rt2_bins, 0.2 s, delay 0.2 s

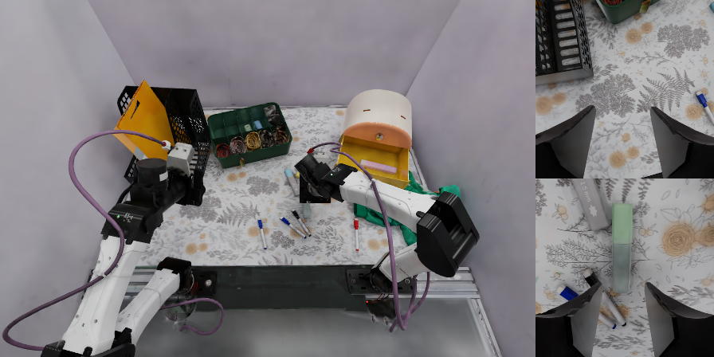R 256 -106 78, 47 5 -88, 1 -100 -5, 44. L 228 250 221, 78 -21 -59, -26 -97 0, 57. Camera -129 24 849, 52 2 -86, 0 -100 -2

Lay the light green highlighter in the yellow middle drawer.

0 128 128 128 128 128 128 129 128 128 128 128 128 128 93
